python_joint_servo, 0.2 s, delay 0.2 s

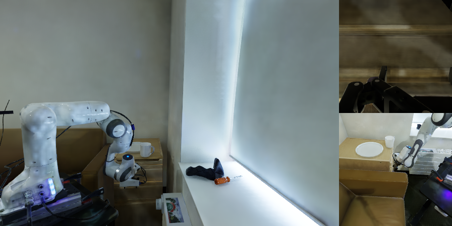R joints -9 88 15 -89 -25 193 -30, 591 156 101, 29 31 -91, -69 72 2, 83. Camera -209 -852 852, 78 61 -12, 61 -79 0
arm.servo_j([-0.159, 1.536, 0.260, -1.555, -0.436, 3.362, -0.531])
arm.gripper.move(0.083)

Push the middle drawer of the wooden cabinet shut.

arm.servo_j([-0.130, 1.553, 0.273, -1.501, -0.411, 3.348, -0.509])
